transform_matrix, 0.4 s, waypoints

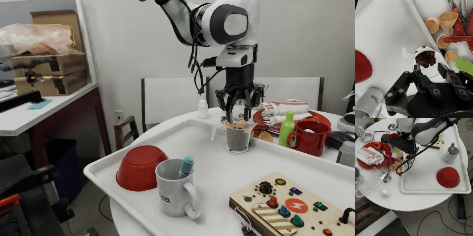R 710 29 105, 0 0 -100, 87 -50 0, 44. Camera 159 -364 396, 58 72 -39, 76 -65 -6
matrix: 0.498 0.867 -0.003 0.710 0.867 -0.498 -0.005 0.029 -0.006 -0.001 -1.000 0.105; gripper: 0.044

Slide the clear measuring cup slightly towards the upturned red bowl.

matrix: 0.243 0.969 0.041 0.696 0.970 -0.243 -0.001 0.027 0.009 0.039 -0.999 0.131; gripper: 0.033
